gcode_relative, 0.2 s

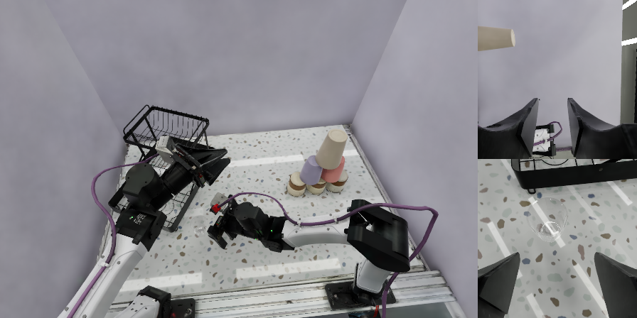R 233 120 118, 48 77 -41, 85 -53 1, 87. L 265 77 428, 64 -76 10, -3 10 99, 34. Camera -108 56 873, 63 -3 -78, -9 -100 -3

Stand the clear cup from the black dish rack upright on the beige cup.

T1 G91 G1 X2.4 Y3.3 Z-4.6 A-0.5 B0.1 C-0.4 S88.4
T2 G91 G1 X0.0 Y0.0 Z0.0 A0.0 B0.0 C0.0 S33.9
